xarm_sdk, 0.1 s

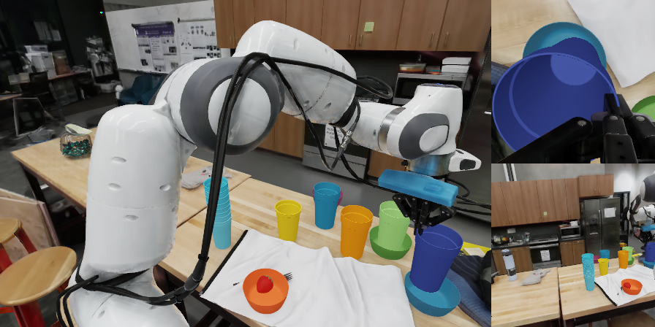R 532 -357 200, -2 -9 -100, 35 93 -9, 3. Camera -131 -300 660, 76 48 -43, 51 -86 -5
arm.set_servo_cartesian([532.0, -357.4, 200.3, -175.0, 0.8, 159.8])
arm.set_gripper_position(26)

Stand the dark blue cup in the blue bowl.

arm.set_servo_cartesian([536.9, -372.5, 200.1, -174.3, -0.2, 159.4])
arm.set_gripper_position(0)
